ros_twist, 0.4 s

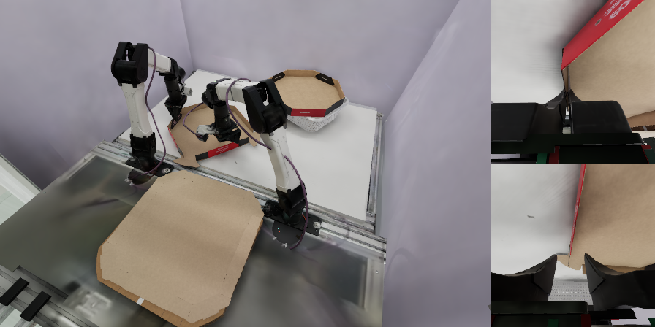R 226 28 60, -1 -4 -100, 51 86 -4, 50. L 286 365 25, -1 0 -100, 12 -99 0, 6. Camera -439 -318 735, 61 26 -74, 40 -92 0

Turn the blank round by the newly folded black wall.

right_twist: {linear: {x: -0.003, y: -0.005, z: 0.007}, angular: {x: 0.00, y: 0.00, z: 0.01}}
right_gripper: {position: 0.056}
left_twist: {linear: {x: 0.115, y: -0.009, z: 0.001}, angular: {x: 0.01, y: 0.01, z: -0.71}}
left_gripper: {position: 0.000}
